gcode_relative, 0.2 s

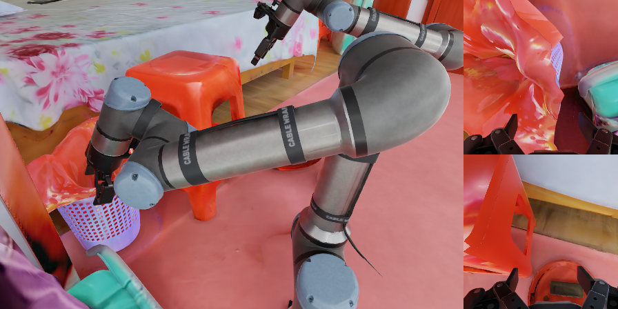R 370 -372 431, 50 -1 -87, -2 -100 0, 87. L 572 293 279, 50 6 -86, -71 60 -37, 88. Camera 49 693 761, 30 -77 -56, -93 -37 0

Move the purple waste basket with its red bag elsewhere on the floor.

T2 G91 G1 X3.7 Y0.3 Z-5.8
